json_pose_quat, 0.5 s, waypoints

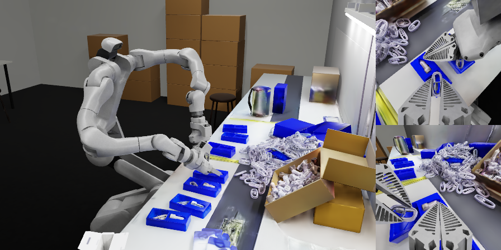R 407 -155 46, 52 60 -61, 76 -65 0, 0. L 324 -109 66, 16 -20 -97, -79 -61 0, 27. Base. Camera 541 -1634 836, -18 92 -34, 98 19 0
{"right": {"position": [0.407, -0.155, 0.046], "rotation": [0.183, -0.814, -0.377, -0.401], "gripper": 0.000}, "left": {"position": [0.324, -0.109, 0.066], "rotation": [0.057, 0.890, -0.436, 0.117], "gripper": 0.027}, "base": [0.000, 0.000, 0.000]}

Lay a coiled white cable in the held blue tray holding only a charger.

{"right": {"position": [0.405, -0.154, 0.044], "rotation": [0.185, -0.815, -0.377, -0.399]}, "left": {"position": [0.325, -0.111, 0.041], "rotation": [0.056, 0.888, -0.443, 0.114], "gripper": 0.022}}
